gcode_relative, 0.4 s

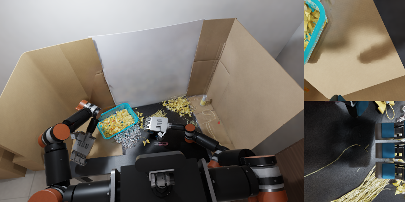R 437 -14 47, 8 -7 -99, -77 -63 -2, 25, tips -99 -66 135, -94 -103 131, -69 -120 128, -43 -136 124. L 397 482 142, 59 0 -81, -81 1 -59, 145, tips -104 35 147, -157 205 127, -127 221 126, -94 234 127. Camera -110 30 1285, 57 -4 -82, -10 -99 -2

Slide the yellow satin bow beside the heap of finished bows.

T1 G91 G1 X-54.9 Y70.9 Z1.1 A-0.2 B0.4 C7.6 S28.1
T2 G91 G1 X0.0 Y0.0 Z0.0 A0.0 B0.0 C0.0 S144.5
